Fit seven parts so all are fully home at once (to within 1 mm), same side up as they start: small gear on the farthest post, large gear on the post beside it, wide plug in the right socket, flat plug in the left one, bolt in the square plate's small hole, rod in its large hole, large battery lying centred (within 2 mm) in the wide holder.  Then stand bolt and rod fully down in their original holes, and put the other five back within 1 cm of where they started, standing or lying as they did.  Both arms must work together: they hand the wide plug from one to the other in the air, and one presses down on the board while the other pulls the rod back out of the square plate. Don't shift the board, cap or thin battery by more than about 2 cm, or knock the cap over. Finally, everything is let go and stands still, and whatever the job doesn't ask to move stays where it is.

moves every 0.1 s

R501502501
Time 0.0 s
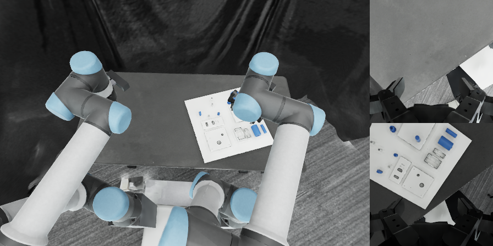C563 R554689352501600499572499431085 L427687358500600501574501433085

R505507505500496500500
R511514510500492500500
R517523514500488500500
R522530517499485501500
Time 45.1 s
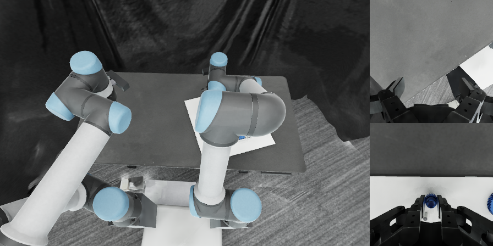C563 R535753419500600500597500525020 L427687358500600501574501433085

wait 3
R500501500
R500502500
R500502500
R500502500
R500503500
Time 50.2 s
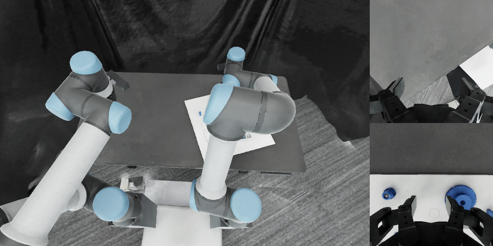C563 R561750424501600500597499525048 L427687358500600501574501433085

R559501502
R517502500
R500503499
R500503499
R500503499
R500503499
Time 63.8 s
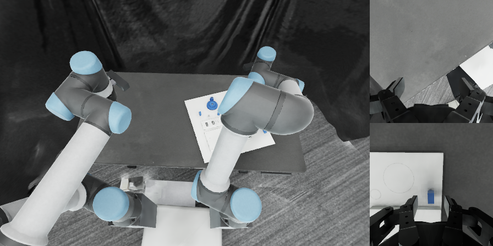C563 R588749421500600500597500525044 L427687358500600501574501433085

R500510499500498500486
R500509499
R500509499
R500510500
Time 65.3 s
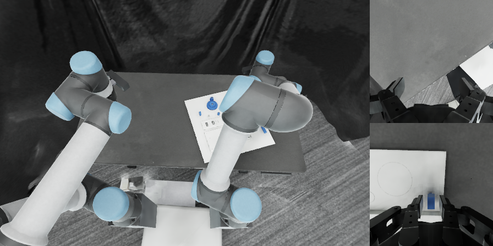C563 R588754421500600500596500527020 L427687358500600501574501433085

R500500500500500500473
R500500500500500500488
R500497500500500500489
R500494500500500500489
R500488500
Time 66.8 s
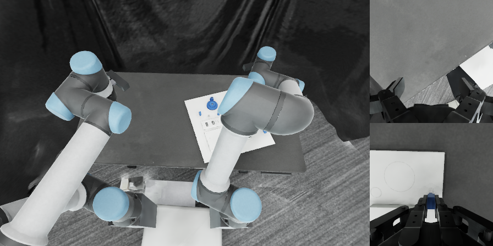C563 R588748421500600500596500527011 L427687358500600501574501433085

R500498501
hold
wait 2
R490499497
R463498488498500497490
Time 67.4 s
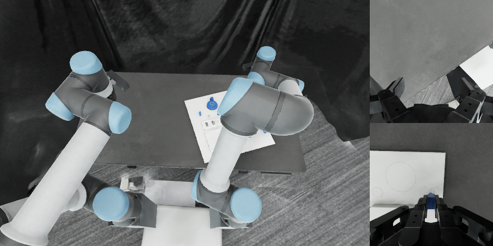C563 R586748420501600500596499527011 L427687358500600501574501433085

R429497473496500492490
R403497455495501487490
R395497440496501485490
R401498429498501484490
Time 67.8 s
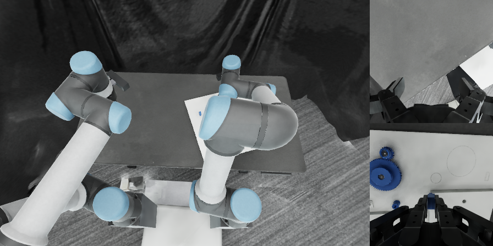C563 R558747406514599495596488526011 L427687358500600501574501433085

R417498428500500485490
R439499437502500487490
R464499457502500491490
R485500480501500496490
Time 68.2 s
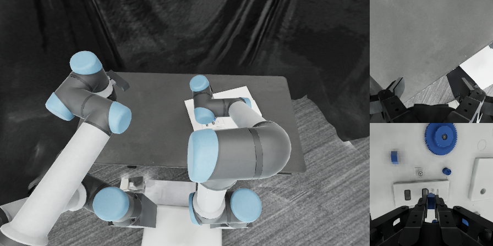C563 R533746382530595497592471525011 L427687358500600501574501433085

R497501494
hold
R501502499
hold
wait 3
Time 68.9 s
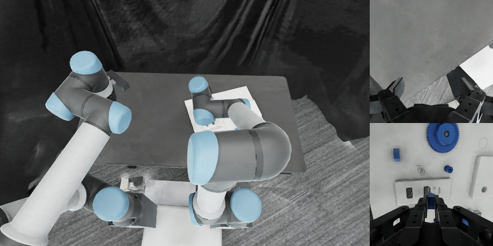C563 R533746381530595497592471526011 L427687358500600501574501433085

R500505499 L500500500500500500460
R500509499 L500500500500500500460
R500509499 L500500500500500500460
R499508499 L500500500500500500460
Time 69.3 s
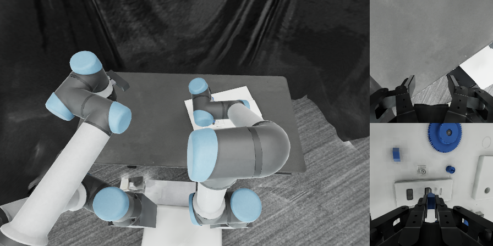C563 R533748381531595497592471526011 L427687358500600501574501433047

R499508499 L500500500500500500474
R499509499 L500500500500500500484
R500508499
R500507499
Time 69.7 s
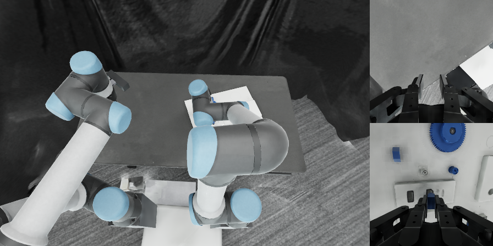C563 R533751380531595497592471525011 L427687358500600501574501433027

R500506499
R500505500
R499504500
R499503500
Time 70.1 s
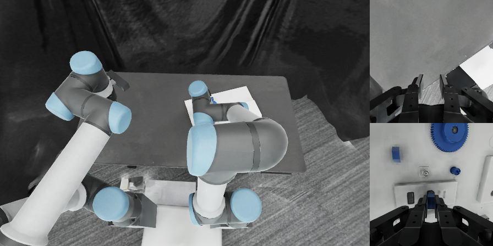C563 R533752380531595497592471526011 L427687358500600501574501433027

R499502500
R499501501
R499502501
R498502502
R499501501500500504490
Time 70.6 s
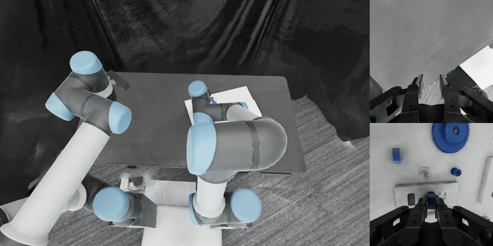C563 R533753381530595497592471526011 L427687358500600501574501433027

R500500501500500509490
R501500500501500512490
R501500500501500512490
R501500500502500511490
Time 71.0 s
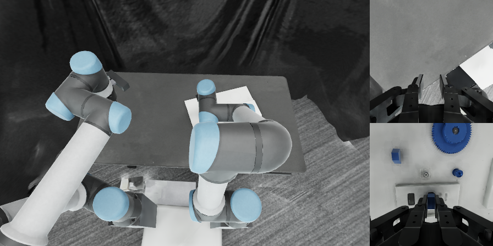C563 R533753381519598497595482525011 L427687358500600501574501433027

R501500500501500509490
R501500500501500508490
R501499500501500508490
R501499500501500509490
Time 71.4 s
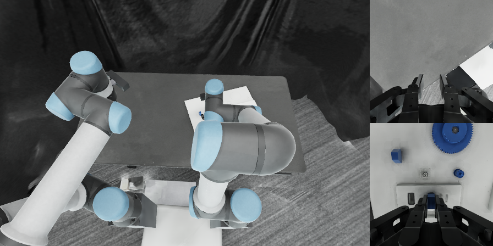C563 R534754381507600498597494525011 L427687358500600501574501433027

R501499500501500507490
R501500500501500505490
R501501499
hold
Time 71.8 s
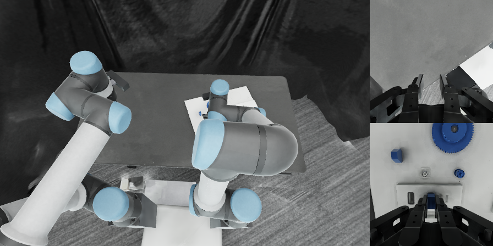C563 R534754381501600499597499525011 L427687358500600501574501433027

R500500500
R500501500
hold
R500501500
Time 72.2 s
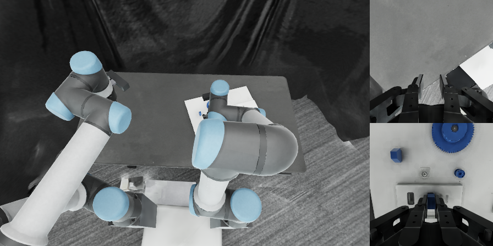C563 R534754381501600499597499525011 L427687358500600501574501433027

R500501500
hold
hold
hold
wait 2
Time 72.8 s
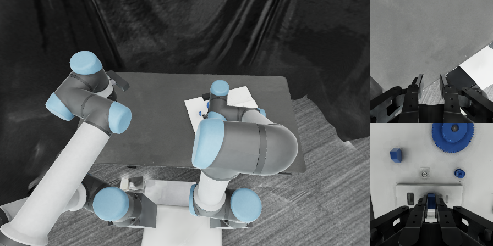C563 R534755381501600499597499525011 L427687358500600501574501433027

R500500500500500501514
R500500500500500501514
R500500500500500500514
R500500500500500500505
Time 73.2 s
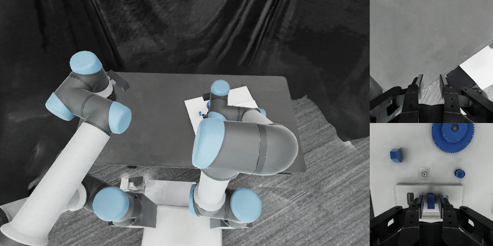C563 R534755381500600499597500525025 L427687358500600501574501433027

R500497500
R500494500
R500488500
R500485501
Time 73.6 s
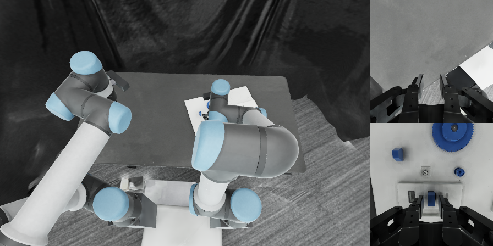C563 R534753380500600498597500525025 L427687358500600501574501433027

R500488502
R501493502
R501496502
R500496502
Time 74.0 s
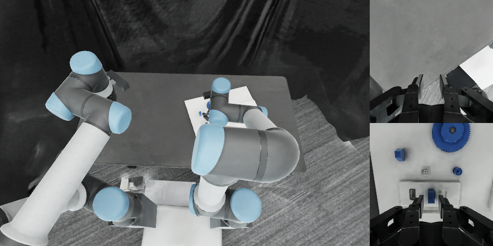C563 R534751380500600498597501525025 L427687358500600501574501433027

R500497502
R500497502
R500497502
R500497502
R500499501
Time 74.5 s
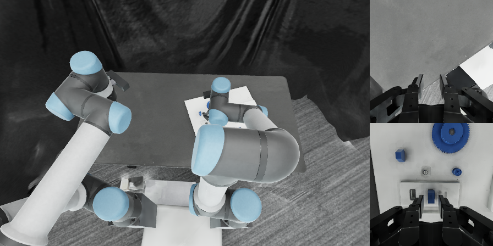C563 R534750381500600499597500525025 L427687358500600501574501433027

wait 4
R502499503499501500500
R507497509497502500500
R514493518493504499500
R520490526490506499500
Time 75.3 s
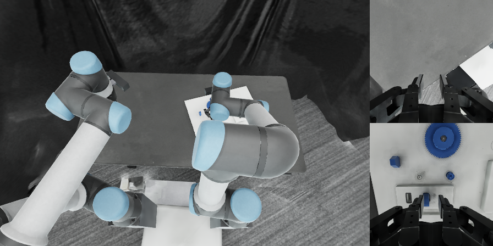C563 R537748385501600494598501522025 L427687358500600501574501433027

R526487532487508499500
R530485534486509499500
R533483534484510499500
R534482532484510499500
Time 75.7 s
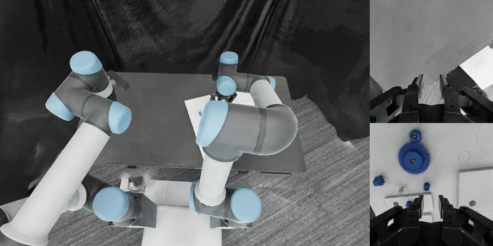C563 R547742398501597476599502511025 L427687358500600501574501433027

R534481528485509499500
R531482523486508499500
R526484517488507499500
R520488513490505499500
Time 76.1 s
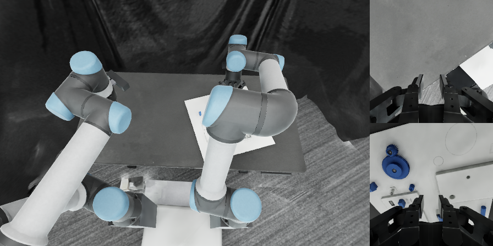C563 R557734406500592460600501501025 L427687358500600501574501433027

R513493507494503499500
R507499503497501500500
R503502500
R501503500
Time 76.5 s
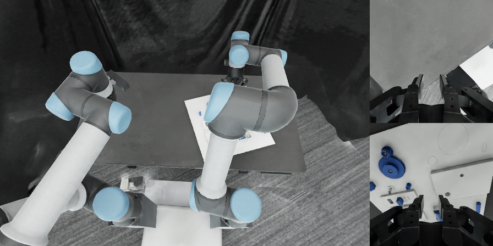C563 R559733407499590457600500499025 L427687358500600501574501433027

R501502500
R501502500
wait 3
L502501502
L508502508500497500500
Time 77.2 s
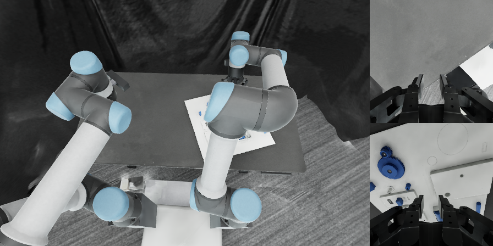C563 R559733407499590456600500499025 L428687358500600501574501433027

L517506516500494500500
L527509524500491500500
L537514531500489500500
L545517536500486500500
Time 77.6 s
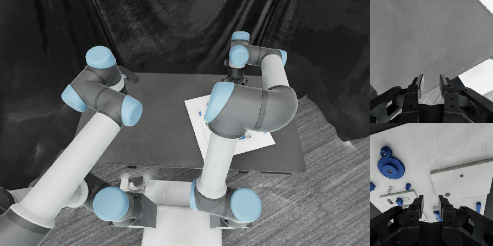C563 R559733407499590456600500499025 L435690365499600501580501440027

L553523539500484499500
L560528539500482499500
L567534539500481499500
L572539536500480500500
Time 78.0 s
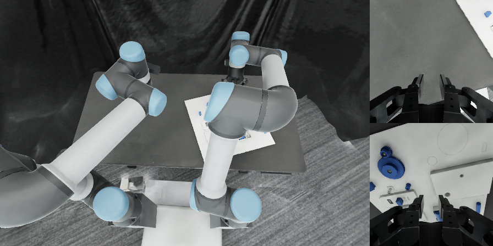C563 R559733407499590456600500499025 L459701382500600501593500462027

L574545533500480500500
L575549527500480500500
L575552522499480500500
L573554516499480500500
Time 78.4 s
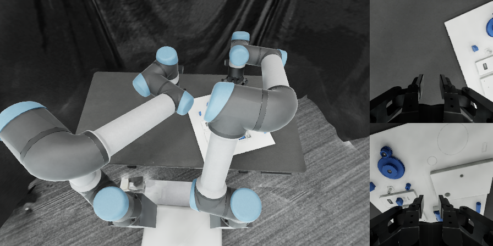C563 R559733407499590456600500499025 L485719393500600500599500487027

L569555511500481500500
L563554506500483500500
L556550502500485500500
L548545500500487500500
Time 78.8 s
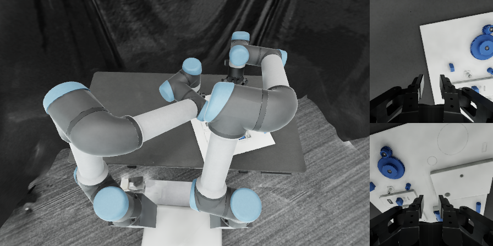C563 R559733407499590456600500499025 L507738396500600500600500508027

L539538498500489500500
L529529497500492500500
L518518498500495500500
L509508499
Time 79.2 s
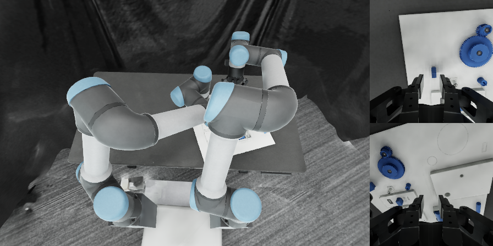C563 R559733407499590456600500499025 L516748395500600500598500518027

L504502500
hold
hold
hold
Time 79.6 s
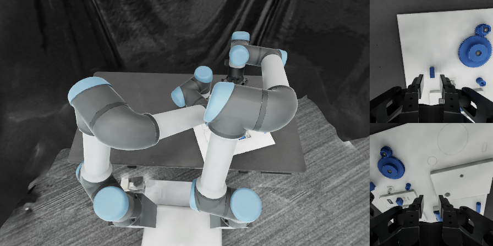C563 R559733407499590456600500499025 L517748395500600500598500518027

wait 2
L500500501500498500500
L500500502500493499500
L500500502500491499500
L500501501500494500500
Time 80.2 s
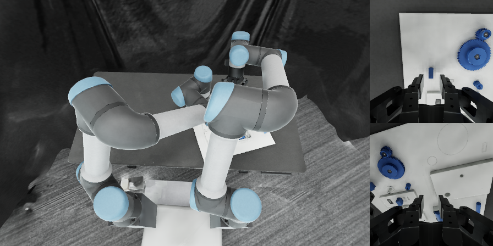C563 R559733407499590456600500499025 L517748396500600500597500525027

hold
hold
hold
hold
L498505500
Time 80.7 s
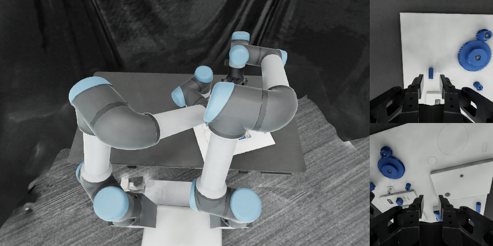C563 R559733407499590456600500499025 L517748396500600500597500526027

L498509500
L499511500
L499510500
L499510500
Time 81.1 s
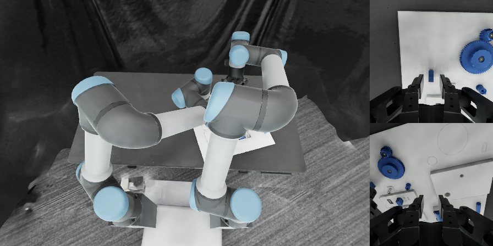C563 R559733407499590456600500499025 L517751396500600500597500526027

L499510500
L499509500
L499505500
L499503500
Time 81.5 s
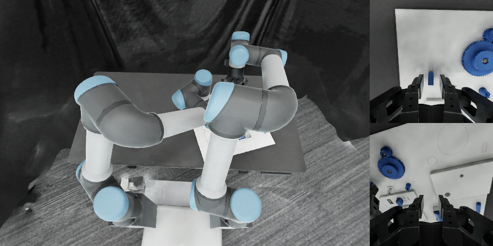C563 R559733407499590456600500499025 L517754396500600500597500526027

L499501500
hold
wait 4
L499500500500500500473
L499500500500500499473
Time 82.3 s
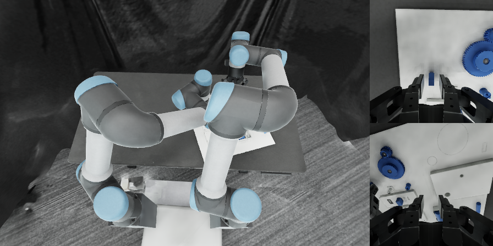C563 R559733407499590456600500499025 L517754396500600500597500526025

L500500500500500499475
L500499500500500500490
L500496500500500500491
L500493500500500500491
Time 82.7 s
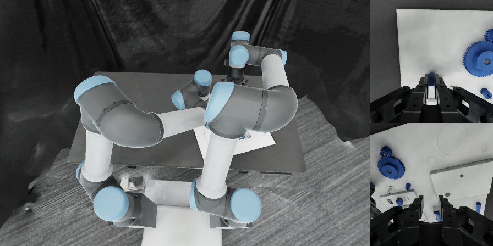C563 R559733407499590456600500499025 L517754396500600500597500526008

L501487500500500500491
L501484500
L501484500
L502486500
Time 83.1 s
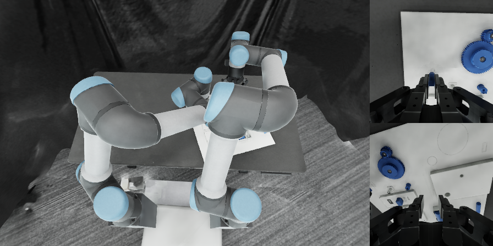C563 R559733407499590456600500499025 L516750396499600500597501526008

L502490500
L502494500
L502497500
L502497500
L502497500
L502497500
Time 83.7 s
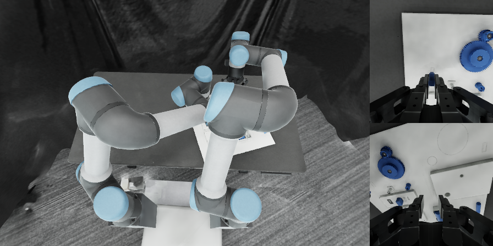C563 R559733407499590456600500499025 L517748396499600500597501526008

L501498500
hold
hold
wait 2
L503502495500500497491
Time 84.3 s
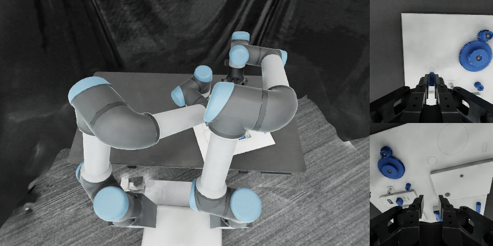C563 R559733407499590456600500499025 L517748396500600500597500526008

L508506484498500490491
L514508470496500482491
L516507460494501477491
L513503460495502478491
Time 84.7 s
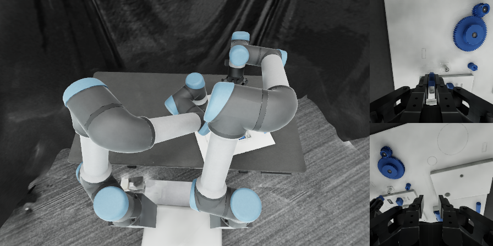C563 R559733407499590456600500499025 L522750385522597496594480526008

L507500470496502484491
L502499486498501492491
L500500496
hold
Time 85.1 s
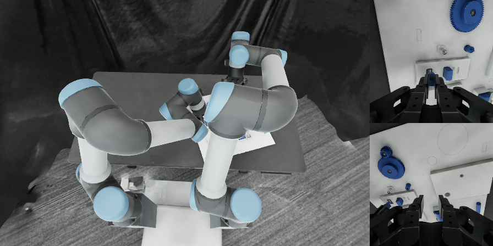C563 R559733407499590456600500499025 L524750380532594494592470525008

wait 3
L497503499501500501491
L496504498
L497506499
L499505499
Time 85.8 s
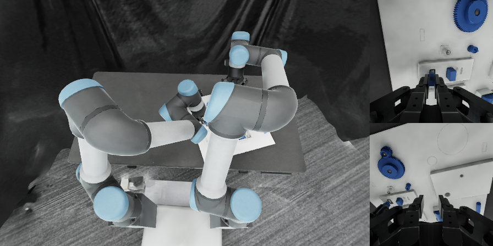C563 R559733407499590456600500499025 L523751379532595494592471525008

L500505500
L499505500
L499505500
L499505500
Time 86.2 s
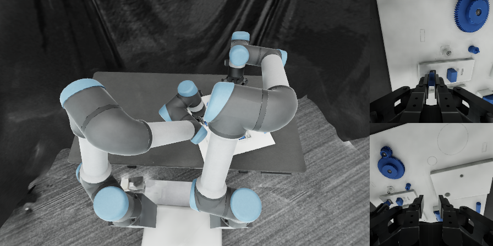C563 R559733407499590456600500499025 L523752379532595495592470525008

L499504500
L499504501
L498504502
L498504502
L499504502500501505491
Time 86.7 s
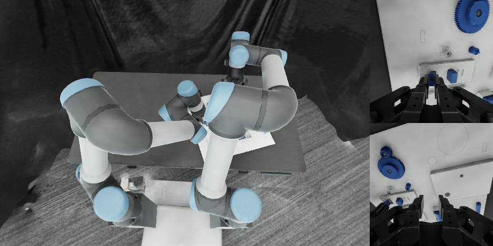C563 R559733407499590456600500499025 L523752380532595495592471524008

L500504501501500509491
L501504501501500512491
L501504500501500512491
L501504499501500512491
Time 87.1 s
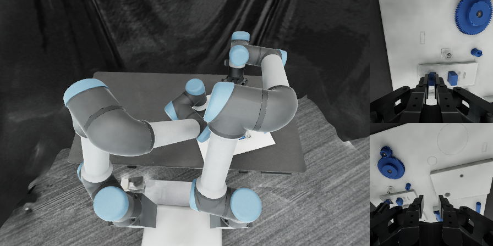C563 R559733407499590456600500499025 L523752380519598496595482524008

L501505499501500510491
L501505499500500509491
L501505499500500509491
L501506498500500509491
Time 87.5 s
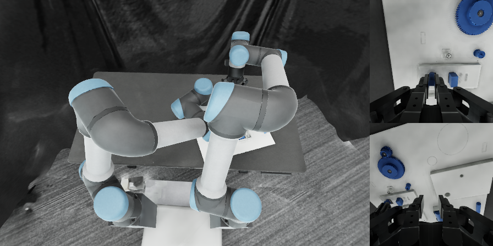C563 R559733407499590456600500499025 L524752380510599496597491524008

L501506498501500508491
L500506498500500506491
L500507498500500504491
L499507498
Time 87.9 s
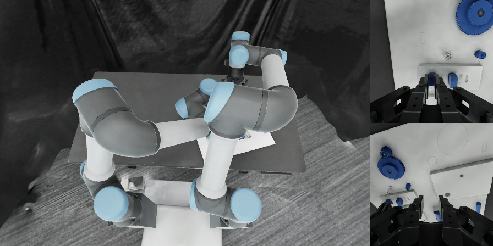C563 R559733407499590456600500499025 L525752380503600497597498524008

L499508498
L499508498
L499508498
L498509498
L498509498
L498510498
L500500500500500500491
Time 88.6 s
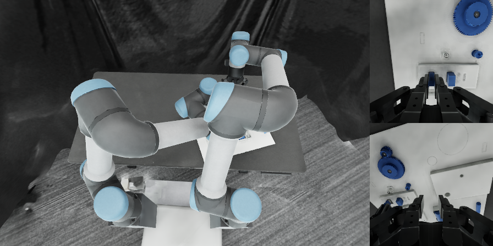C563 R559733407499590456600500499025 L525752380504600498597497524009

L500500500
L500487500
L500491500
L500497500
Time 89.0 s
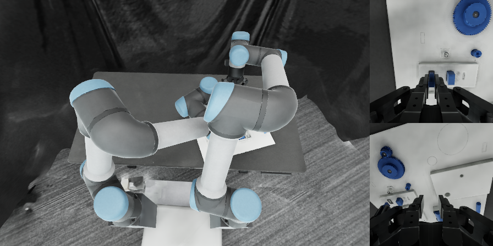C563 R559733407499590456600500499025 L525749380504600498597497524008

hold
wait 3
L500502500500500497491
L499503499498500491491
L497504498497500484491
